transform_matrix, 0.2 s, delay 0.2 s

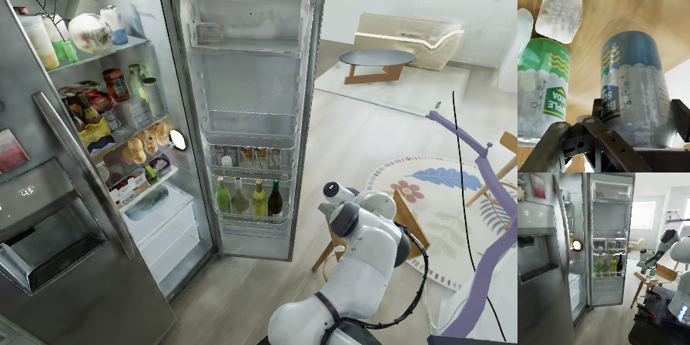R 403 -723 689, 3 -61 -79, 100 -3 6, 66. Camera -66 218 1762, 59 -46 -66, -62 -78 -1
matrix: 0.058 0.998 0.030 0.403 0.792 -0.028 -0.610 -0.723 -0.608 0.059 -0.792 0.689; gripper: 0.066

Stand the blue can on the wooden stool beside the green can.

matrix: 0.064 0.997 0.033 0.410 0.779 -0.029 -0.626 -0.733 -0.623 0.065 -0.779 0.671; gripper: 0.083
